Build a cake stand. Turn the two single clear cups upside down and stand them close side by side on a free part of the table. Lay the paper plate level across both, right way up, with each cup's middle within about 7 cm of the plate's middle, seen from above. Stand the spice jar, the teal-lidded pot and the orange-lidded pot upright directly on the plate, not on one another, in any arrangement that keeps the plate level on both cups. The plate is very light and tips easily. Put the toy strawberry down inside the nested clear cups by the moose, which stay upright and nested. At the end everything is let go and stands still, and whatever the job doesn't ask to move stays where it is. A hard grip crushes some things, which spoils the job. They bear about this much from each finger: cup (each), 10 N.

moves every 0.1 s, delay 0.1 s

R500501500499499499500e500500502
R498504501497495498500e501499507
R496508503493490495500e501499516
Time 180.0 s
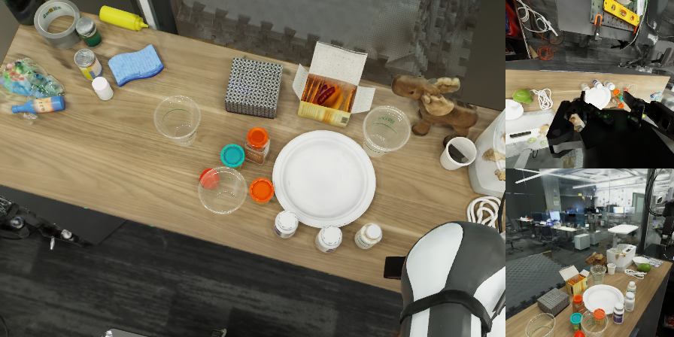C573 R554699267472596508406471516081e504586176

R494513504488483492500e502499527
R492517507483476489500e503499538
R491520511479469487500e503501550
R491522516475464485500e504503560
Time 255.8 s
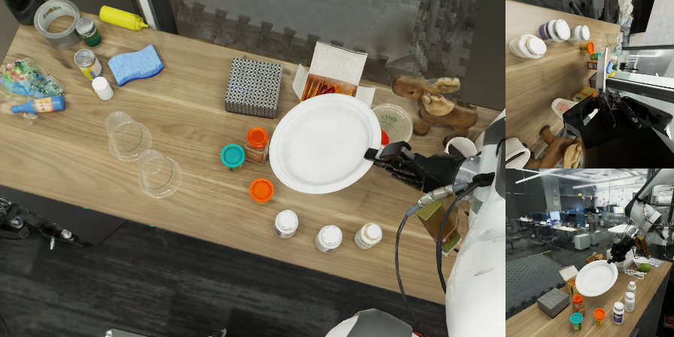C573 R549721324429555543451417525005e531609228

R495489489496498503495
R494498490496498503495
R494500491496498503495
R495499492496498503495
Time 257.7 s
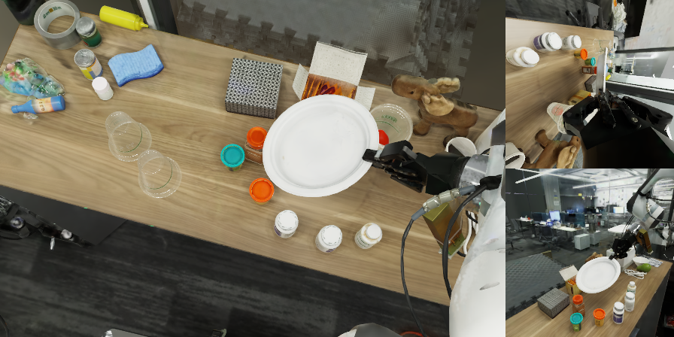C573 R543718322425553540455415527005e529606225

R458495500504505502495
R457499499505508502495
R453502499506509502495
R450504497506509502495
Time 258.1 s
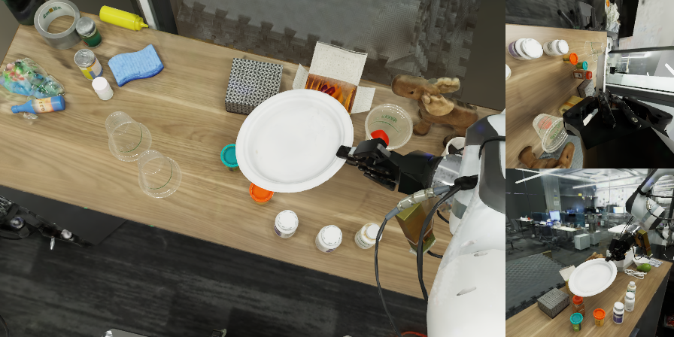C573 R531716322423548543460412526005e525603224

R448505496506509502495
R450504496506509502495
R451504495506509501495
R451504494505509501495
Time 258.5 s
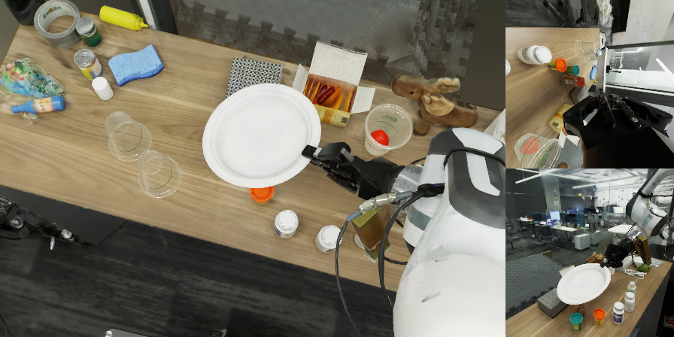C573 R516716323423541550467409524005e521600222

R453505494505509501495
R452505494505509501495
R452506493505509501495
R454506493504508500495
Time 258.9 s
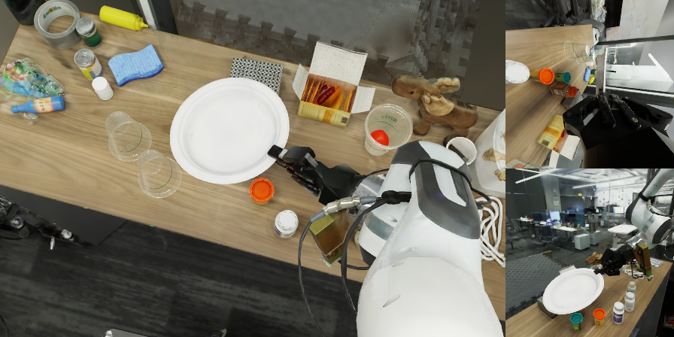C573 R501716323425533557474406521005e517598221

R454507492504508500495
R454506493504509500495
R455507493504509500495
R454508492504509500495
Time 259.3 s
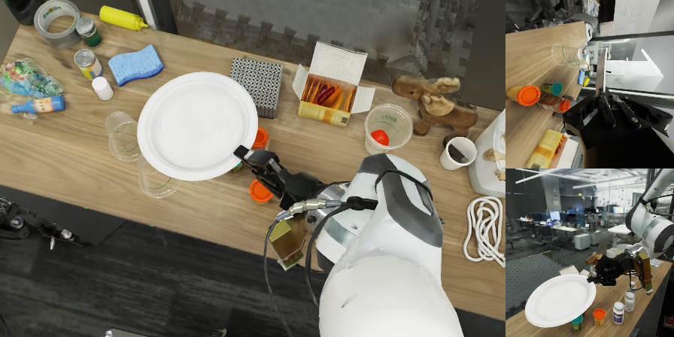C573 R486716323426526562481404518005e513597221

R454508491503508500495
R456508491503508500495
R456508491503508501495
R455508492503508501495
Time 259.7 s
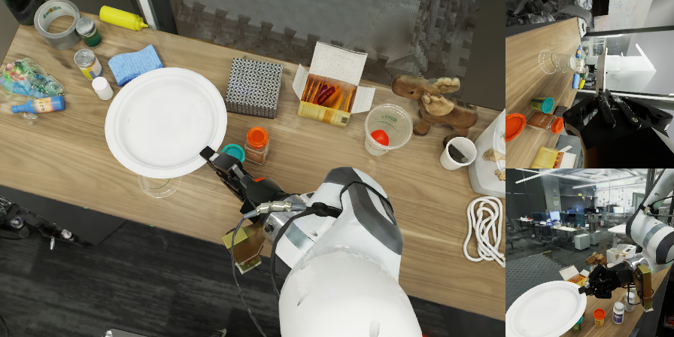C573 R472716323429520568486402515005e509597222

R456509492503508501495
R457515492504508502495
R458522492504508502495
R471523493503506501495
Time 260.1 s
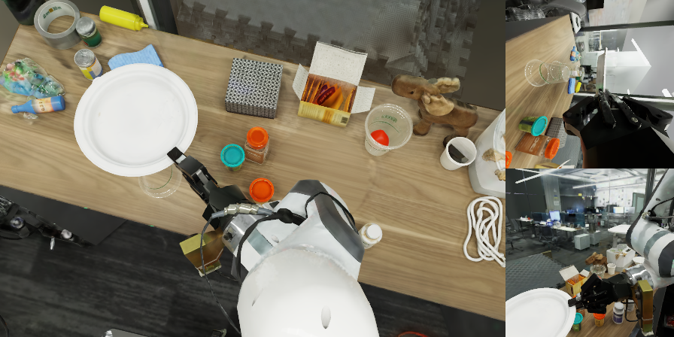C573 R458716323433514573491401512005e506598225

R481531494501505500495
R490536495500504499495
R496539497500504498495
R498541499500503498495
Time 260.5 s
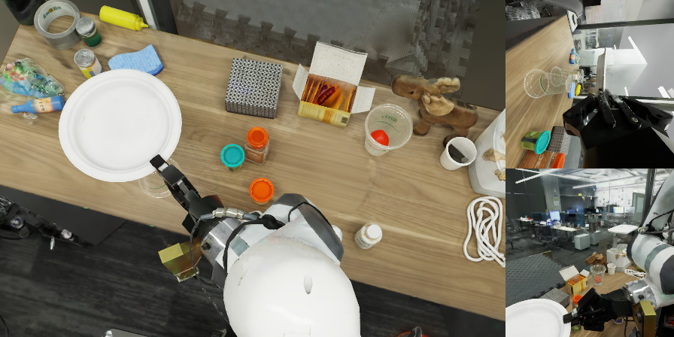C573 R452722321434512574494401511005e507602231

R499542501500503498495
R502540501500503498495
R502535501500503497495
R502530500500503497495
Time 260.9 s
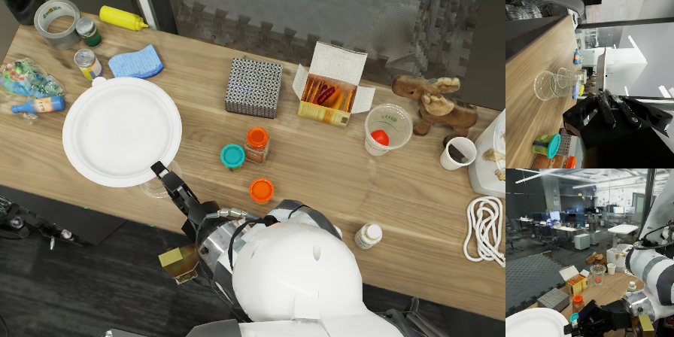C573 R452730321434512575494401510005e509608237

R502526500500502497495
R502522499500502497495
R502520498500502497495
R501519497500501497495
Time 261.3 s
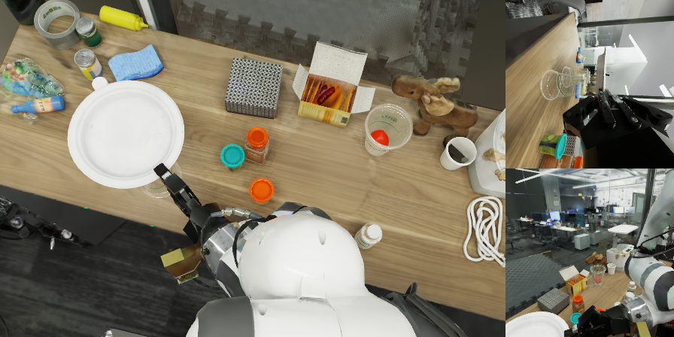C573 R452734322435511575495401510005e510611241

R500518497499501497495
R500518497499501497495
R500518496500501497495
R500518496500501496495
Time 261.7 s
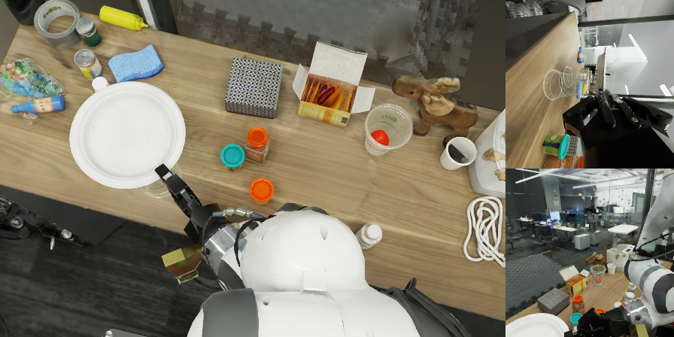C573 R452736322435511575495401510005e511613242

R500519496500501496495
R500517496499501497495
R500515496499501497495
R500513496499501497495
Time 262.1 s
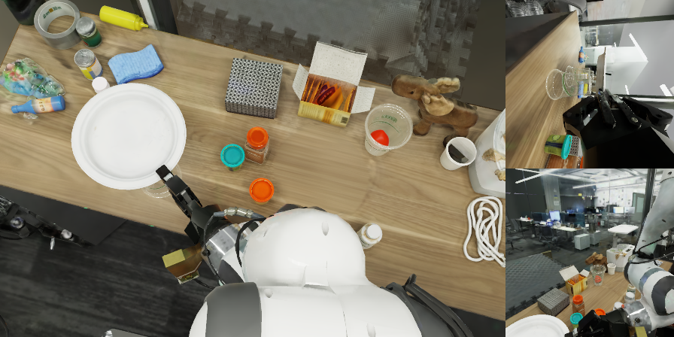C573 R452738322435511575495401510005e511614243

R500512496500500497495
R500511496500500497495
R500511495500500497495
R499510495
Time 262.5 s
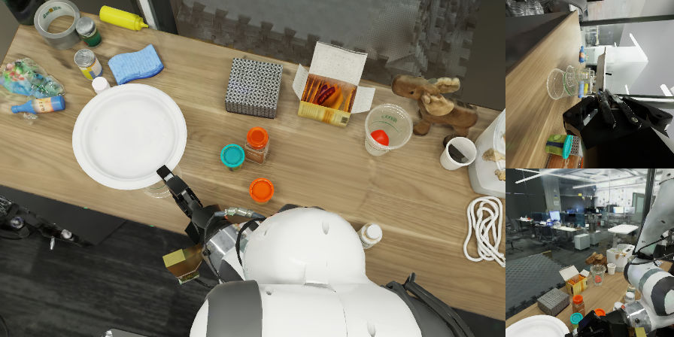C573 R453739322436512576494401510005e511615244

R499507497
R499504499
hold
hold
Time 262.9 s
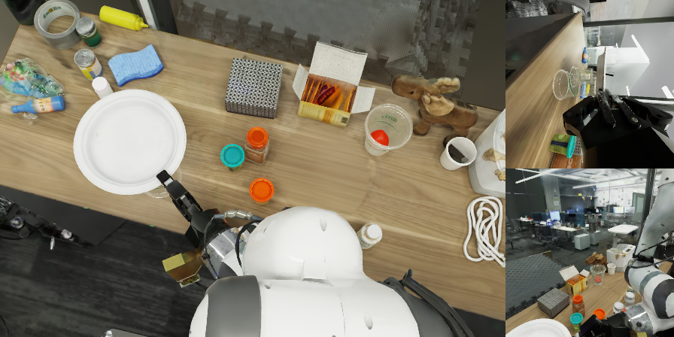C573 R452741321435513575492401510005e511616245

R501499501
hold
hold
hold
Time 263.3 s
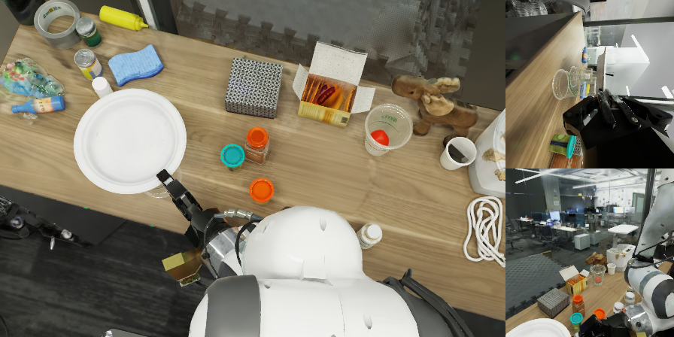C573 R452741321436513575492401510005e511616245

hold
hold
hold
R500499499500500500531
R500499499500500500531
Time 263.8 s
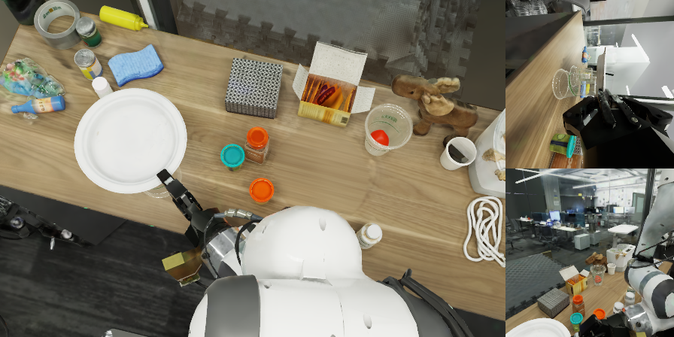C573 R452741321436513576492401510006e511616245

R500499499500500500530
R500499499500500500521
R500499499500500500512
hold
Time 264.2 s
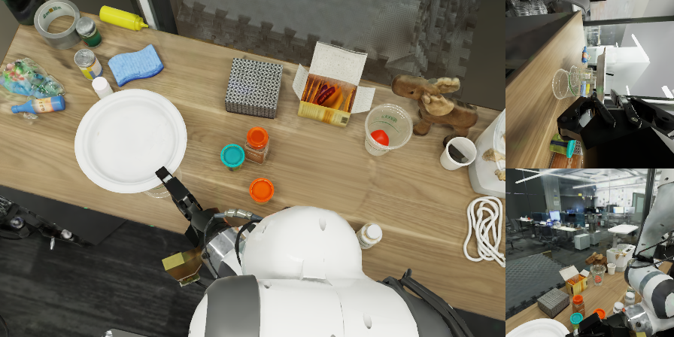C573 R452741321436513576492401510036e511616245

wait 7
R506499493
R513499486
R519497479
R524494474
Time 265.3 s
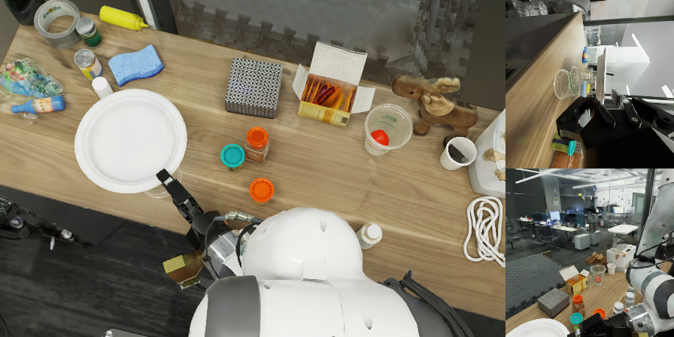C573 R454741319437513576492401511036e511615243

R518470479
R512447485
R505426491
R500414493
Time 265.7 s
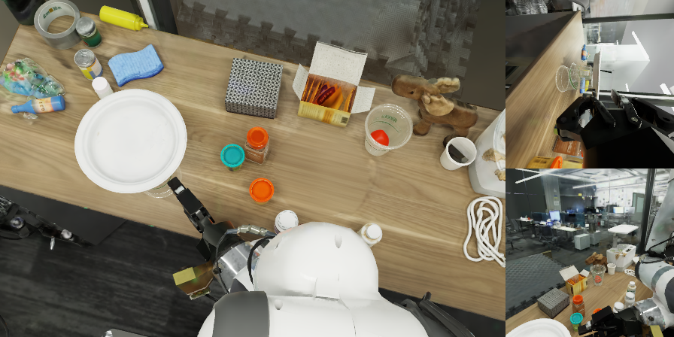C573 R459733315438511577493401509036e511608236

R499412493497497499500
R501414492496498499500
R505420494493500496539
R508425496490501494539
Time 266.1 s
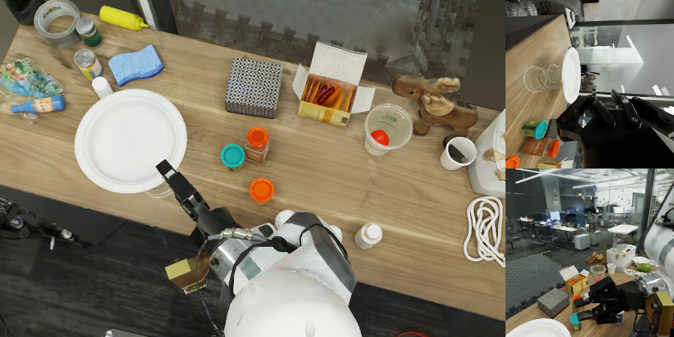C573 R458708316435511575493401508037e502593215

R513453501485502489537
R515477505481502486528
R516504508478501484519
R517522514476501484511
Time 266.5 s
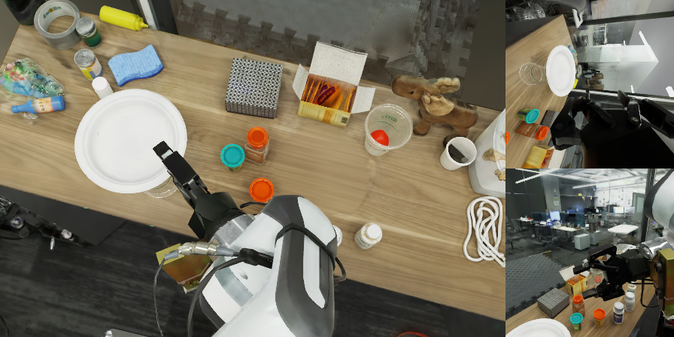C573 R462697316439529574482404522072e494586196

R518534520476501483500
R518540525476501483500
R518544528476501483500
R518545530476502483500
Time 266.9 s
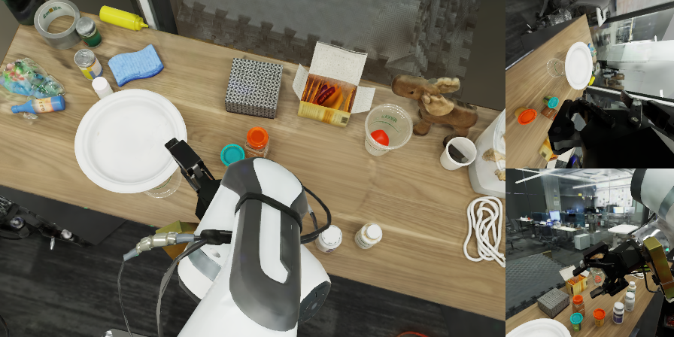C573 R467705318447554565466416543075e493587198

R518546531476503483500
R518545532476503483500
R518544533477503483500
R517539532480504485500
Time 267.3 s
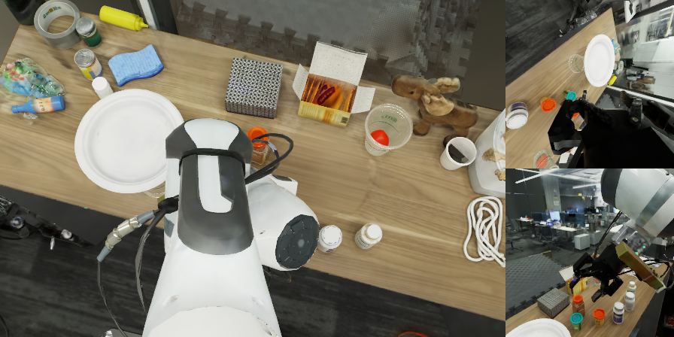C573 R472718321458577548453436561075e495590209

R514531530486504488500
R515529529487505488500
R514522526491504490500
R517526527489504488500
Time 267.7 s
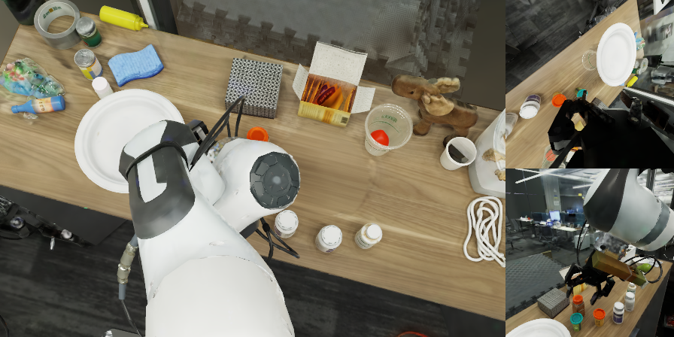C573 R475726325468588535447453571075e495593219

R518530529486504486500
R519536530483504485500
R519539531481504484500
R519538531483503485500
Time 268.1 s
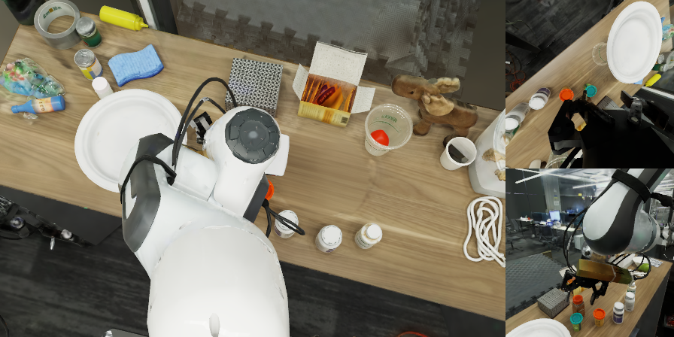C573 R480734327481596521444472578075e492598226

R517533530486503487500
R514530528489502489500
R512526525492501491500
R511523522494501492500
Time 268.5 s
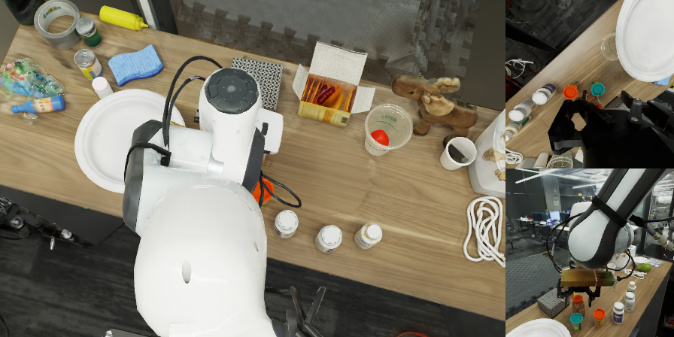C573 R483742331491599508443488581075e488604234

R510520519495501493500
R509517517496501494500
R509515516496500494500
R509514515497500494500
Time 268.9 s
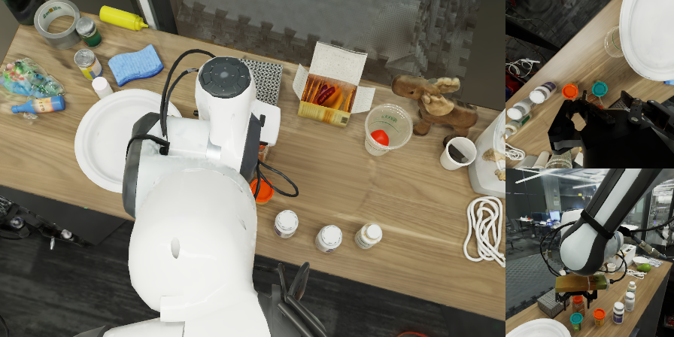C573 R484746333494600503443494582075e486608238

R509514515497500494500
R508512514497501495500
R507510513498501496500
R506507513499500496500
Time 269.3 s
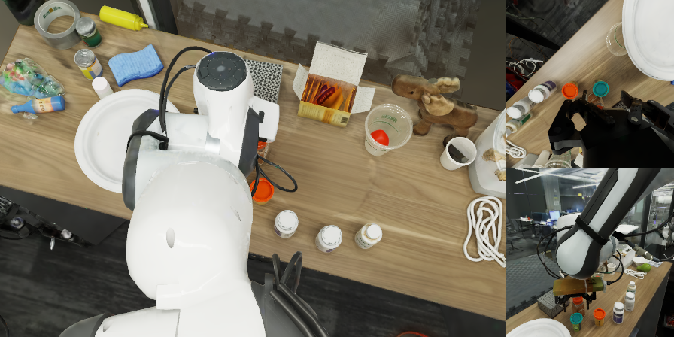C573 R485749333496600501443497582075e485610240

R506506512500500496500
R506505511500500496500
R506505511500500497500
R505505510
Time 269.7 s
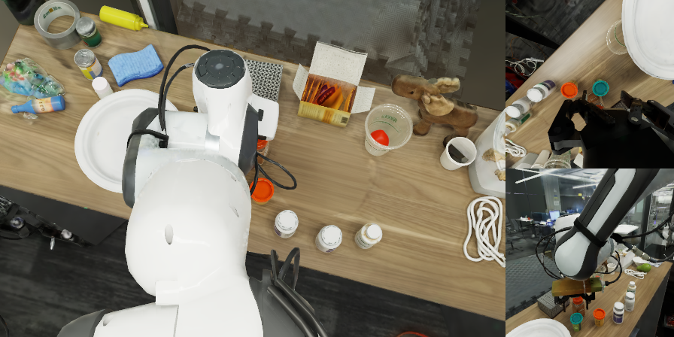C573 R485749335498600501443498582075e485611241

R503504507
R502503504
hold
hold
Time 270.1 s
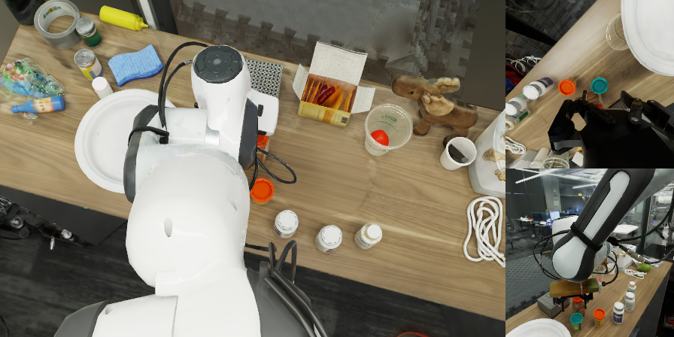C573 R486751337500600500443499582075e484613243

R500498499
R500498498
R500498498
R500498498
R500498498
R500498498
R499498498
R499498498
R499498498
R499498498
R499499498
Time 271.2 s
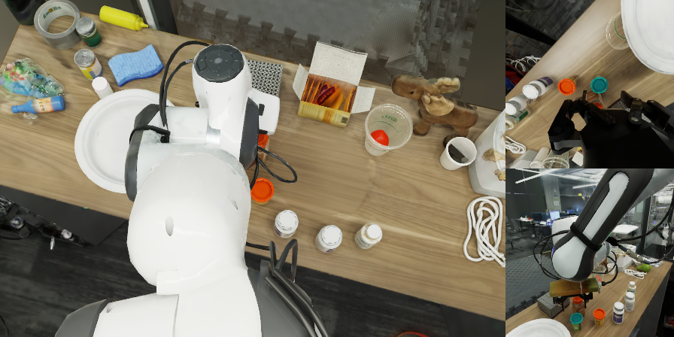C573 R487750337500600501443499582075e484613243

R499499498
R499500498
R499500498
R499501498
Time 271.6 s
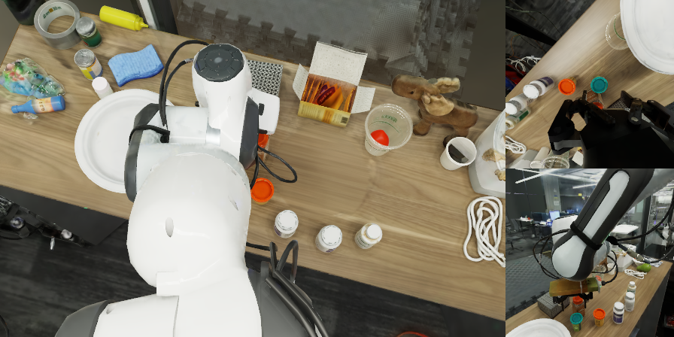C573 R486750337499600500443499582075e484613243

hold
hold
hold
hold
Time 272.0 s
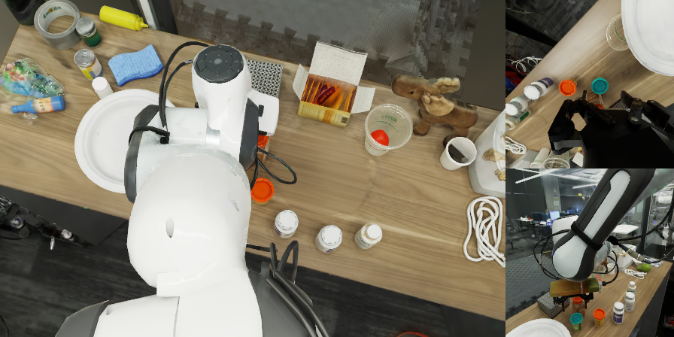C573 R486750336499600500443500582075e485613243

hold
R501510501
R501520500
R501520501
R502526503
R502527505
R501528506
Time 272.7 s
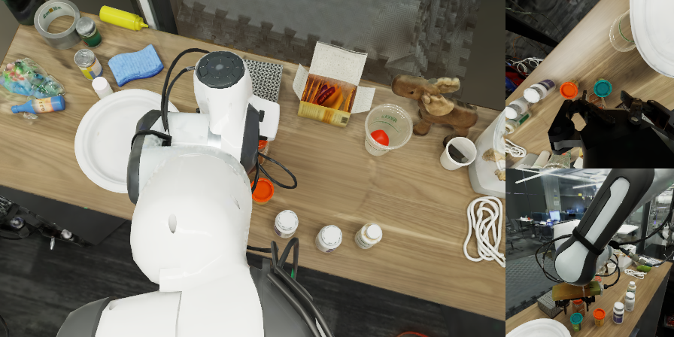C573 R487754334499600499443501582075e485614244

R501523507
R500521508
R500518509
R499517509
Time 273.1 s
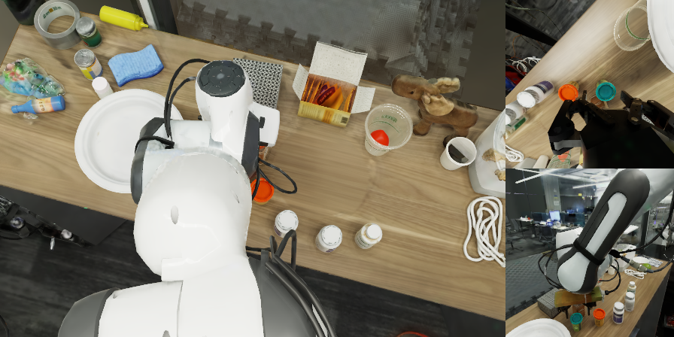C573 R487759333500600499443501582075e485616246

R499517510
R499517510
R499516511
R499516511
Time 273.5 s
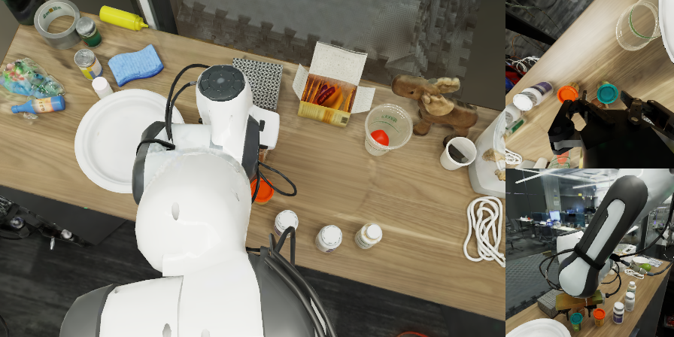C573 R487762333500600499443501582075e484617247

R499514512
R498512512
R498510512
R498509512
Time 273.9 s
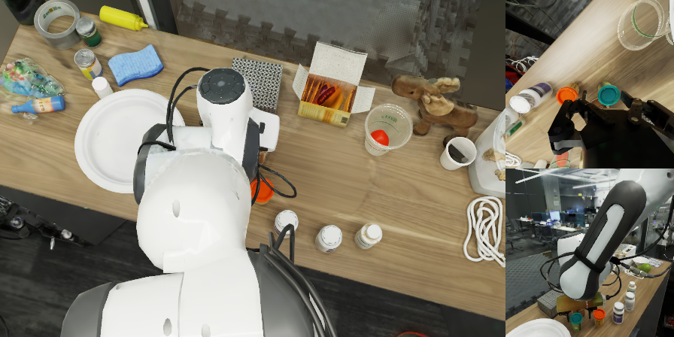C573 R487763333500600499443501582075e484618247

R498508512
R499508512
R499508511
R500507508
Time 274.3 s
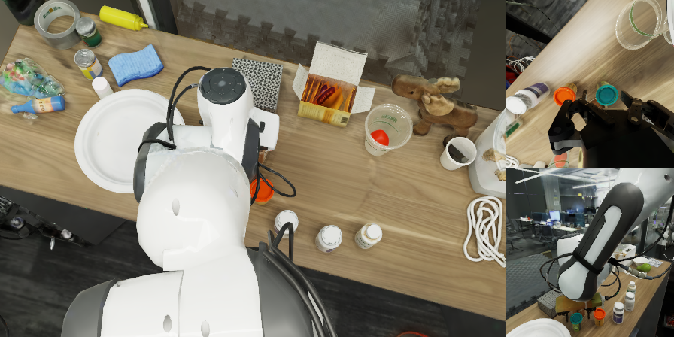C573 R487764335499600500443499582075e484619248

R500504505500500499460
R501501502500500499460
R501498500500500499460
R501497498500500499460
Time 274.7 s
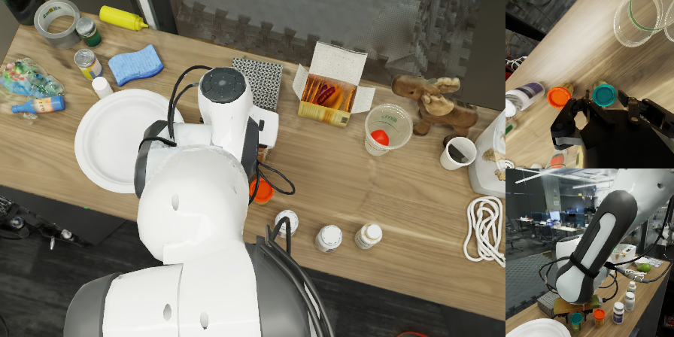C573 R487766337499600501443499582054e484621250

R501497498500500499460
R501497497500500499460
R501497497500500499460
R501498497500500500460
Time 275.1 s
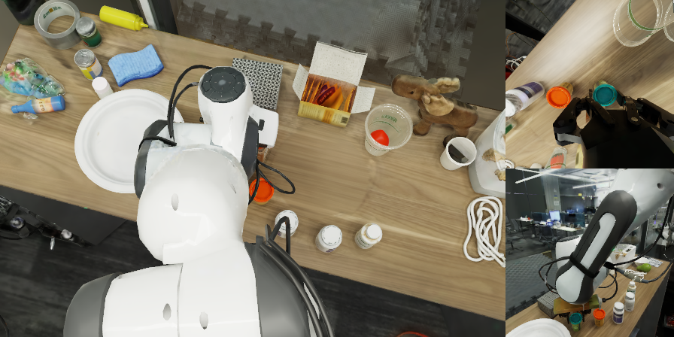C573 R487766337499600501443499582051e484621250

R500498497
R500498497
R500498497
R500498497
R500498497
R500498498
R500498499
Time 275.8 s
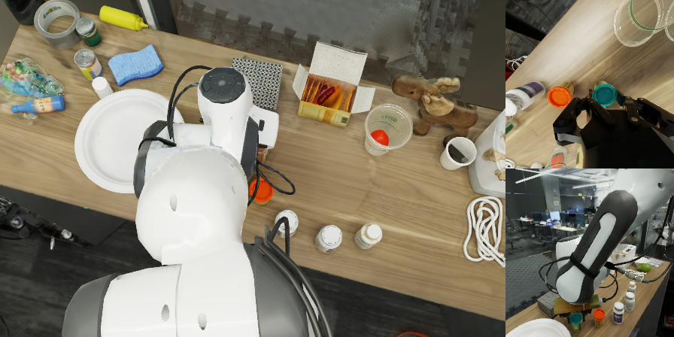C573 R487765336500600500443499582051e484621249

hold
hold
hold
hold
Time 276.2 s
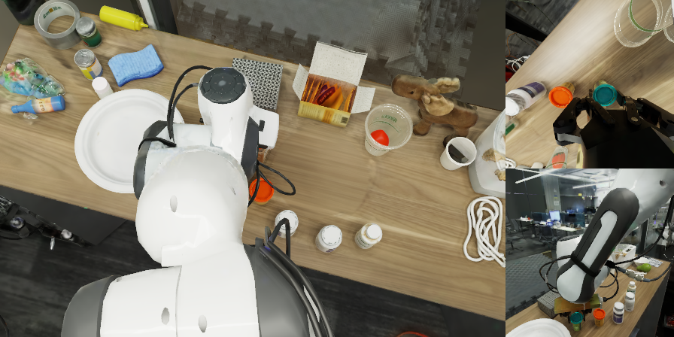C573 R487765336499600501443499582051e484620248

hold
R500477501
R500453501
R499430500
R498416495
R487415494497500499490
